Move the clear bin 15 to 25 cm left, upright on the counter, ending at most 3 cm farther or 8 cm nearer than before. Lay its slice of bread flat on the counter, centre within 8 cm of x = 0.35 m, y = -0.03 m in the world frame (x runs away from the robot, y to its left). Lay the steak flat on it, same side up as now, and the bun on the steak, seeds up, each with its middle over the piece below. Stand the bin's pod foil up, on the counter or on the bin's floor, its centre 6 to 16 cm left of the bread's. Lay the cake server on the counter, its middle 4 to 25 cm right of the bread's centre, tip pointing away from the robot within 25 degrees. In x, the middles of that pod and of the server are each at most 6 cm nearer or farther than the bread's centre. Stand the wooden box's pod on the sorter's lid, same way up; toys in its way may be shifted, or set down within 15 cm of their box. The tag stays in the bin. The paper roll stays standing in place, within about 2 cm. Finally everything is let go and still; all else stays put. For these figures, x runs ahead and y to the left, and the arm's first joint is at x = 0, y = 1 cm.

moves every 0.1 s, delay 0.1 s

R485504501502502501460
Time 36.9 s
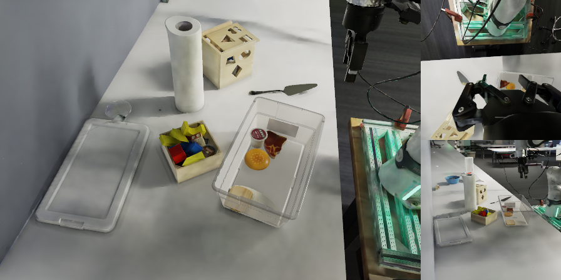C551 R585625404506598482474484405087e688548364

R470509502504503501460
R446518502509507502460
R429526502512511502471
R426536502513512502481
R430542502512512501491
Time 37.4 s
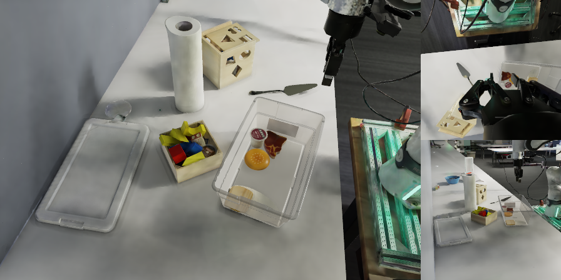C551 R571630406501600491469492405049e680543366

R452539502507509500500
R471534503504506499500
R485520504502504499500
R492507504
R495499503
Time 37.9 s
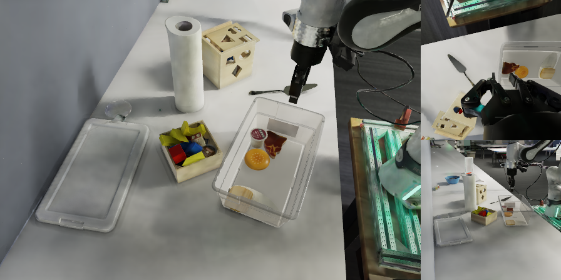C551 R557644406501600499461499408044e663536370

R495496503
R496495503
R496496502
R497497502
R498498502
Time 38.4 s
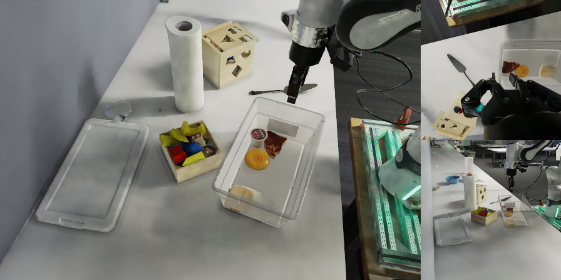C551 R556644406500600499460499408044e662536370

R500499503
R501500503
R501500502
hold
hold
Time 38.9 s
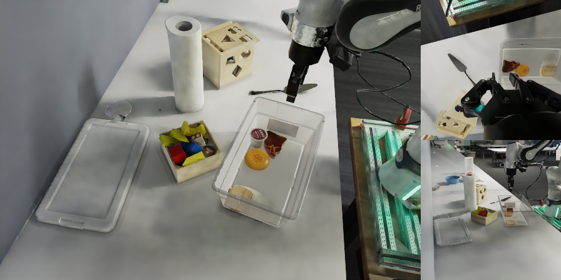C551 R556643406500600500459500409044e662536370

hold
R500511500
R499522499
R500532499500499500500
R501539498
R502534498
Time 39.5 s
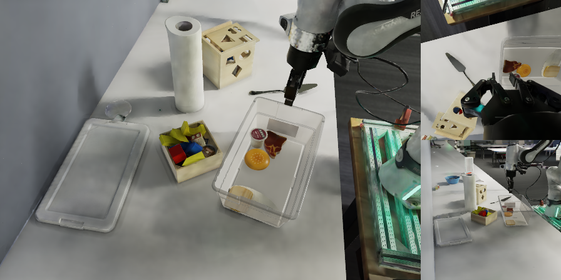C551 R555648406500600500460500408044e660535370

R502527498
R501521498
R501518499
R502511498500499500460
R504505498500499500460
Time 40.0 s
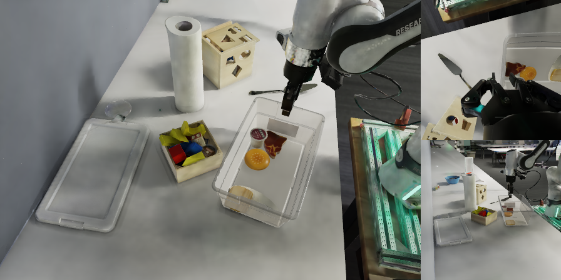C551 R555657406500600500460500408042e654534372

R503502498500499500460
R503501498500500500470
R503501498499500500480
R503501499499500500490
R503501499499500500490
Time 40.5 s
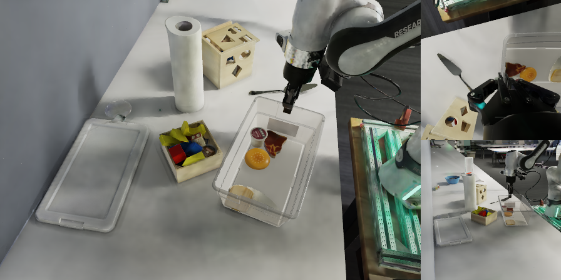C551 R555657406500600500460500408010e654534372

R503501499499500500490
R503501499
R503501499
R503501499
R503501499
R503501498
R503501498
R502501498
R502501498
R501501498
R501501498
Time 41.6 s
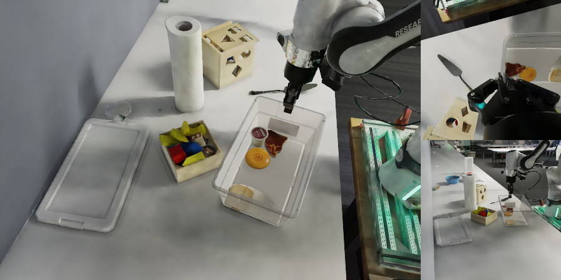C551 R556657406500600500459500409010e654534372

R499500487
R497499477
R494499460
R492498447
R491498437
R491498434
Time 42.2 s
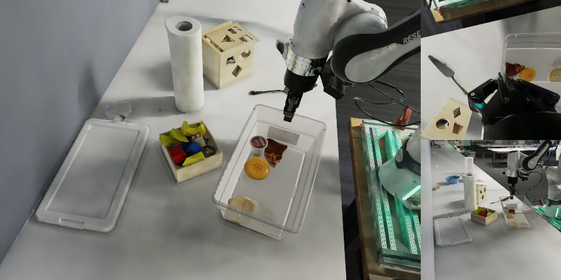C551 R554657396500600498462498408010e656534372

R491498433
R491498434
R491499437
R490499439
R489499448
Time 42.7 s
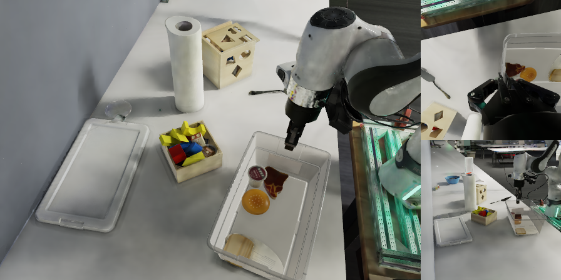C551 R551657372499600499462499408010e656535370

R487500456
R487500466
R486501473
R488501481
R489501486
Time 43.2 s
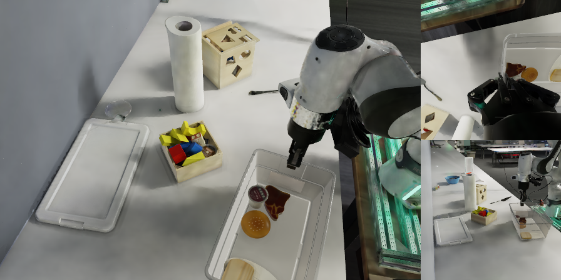C551 R550657359500600499462499408010e655534369

R490501489
R490501490
R491501490501502500528
R492501491501502500528
R494501494501501500527
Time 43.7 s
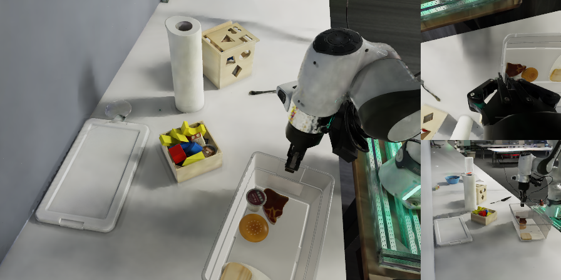C551 R549658357500600500461500408016e653534369

R494499499500500500517
R495497503500500501508
R497497504
R499497505
R501498505
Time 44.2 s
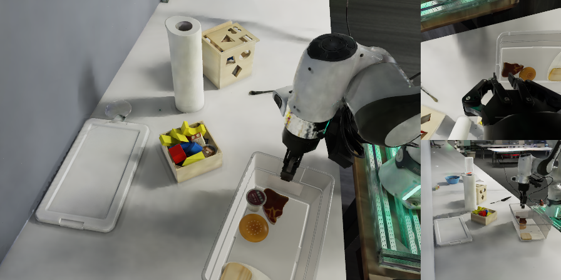C551 R547658355501600499460500408038e650534369

R501498505
R501498504
R502498503
R502498501
R502499501
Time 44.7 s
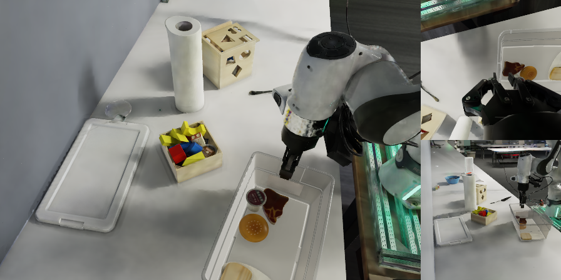C551 R547658356500600500460500408038e650534369

R502499501
R503500501
R503501501
R503501500
hold
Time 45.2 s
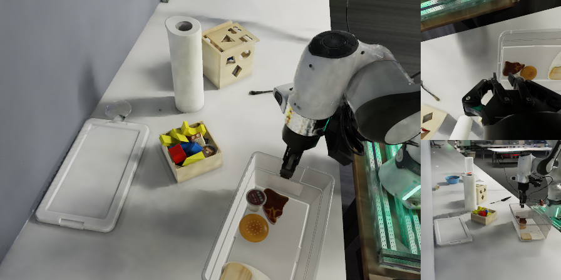C551 R547657356500600500460500408038e651534369

hold
hold
hold
hold
R500489499
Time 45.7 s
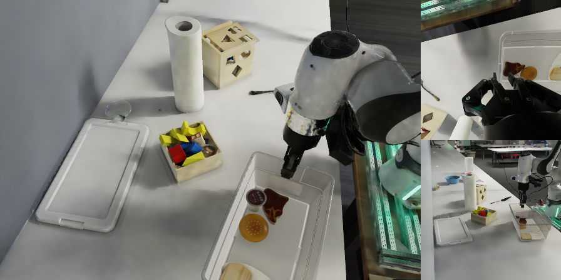C551 R548657356500600500460500408038e652534369

R500477499
R493472493501500500500
R486470488502500500500
R470480475505500501536
R458490465507500502536
R456508464507502501532
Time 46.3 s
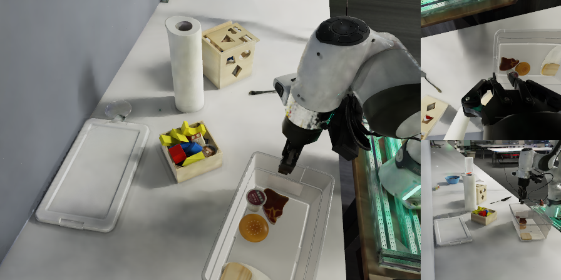C551 R543649353495600503463501407046e653534368

R456523467506502500523
R465532479503503499514
R474534488501504498500
R482525493499504498500
R487515495499503499500
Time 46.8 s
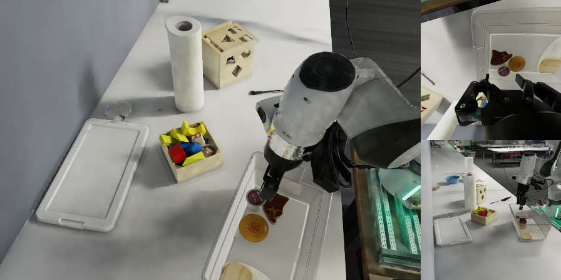C551 R533654346494599511464507407074e640534367

R490507495499503499500
R492503495499503500500
R493502495499503500500
R493503495500503500500
R494503496
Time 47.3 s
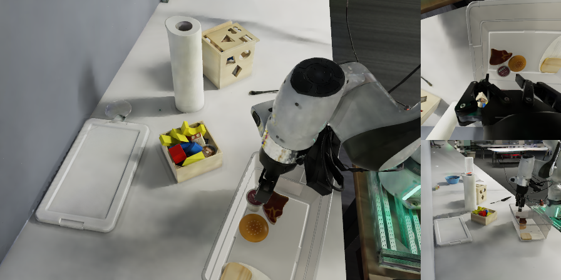C551 R532656345494599510463507407074e636534368

R495503497
R497503498
R499502500
R500500500
hold
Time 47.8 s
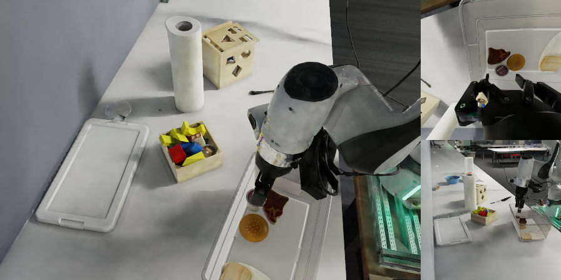C551 R530657344495599510461507408074e634534368

hold
R501499501
R502499501
R502499501
R502499501
R502499501
R502499501
R499510500498500501500
R497521500495500501500
R496533499494500502500
R496542499493499502500
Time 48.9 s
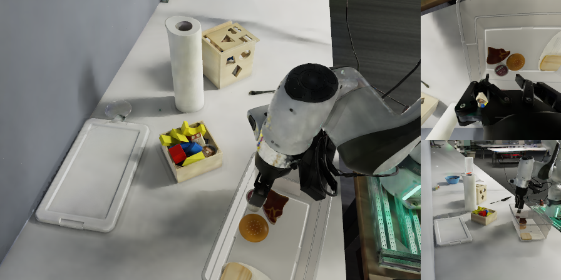C551 R530659344493599509461505408074e632534368

R496539499494499500500
R497533500496499500500
R496526501
R496522501
R497514501
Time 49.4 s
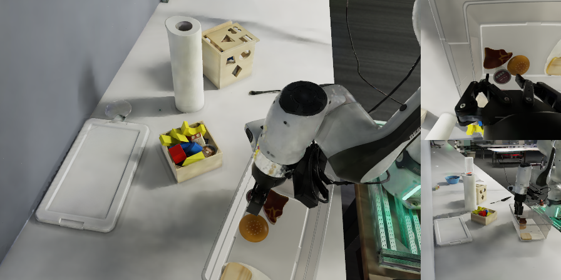C551 R529670344492600504461500408074e625536369

R499508501
R499504502499500500460
R500502502500501500460
R499502502500501500460
R499502502500500500460
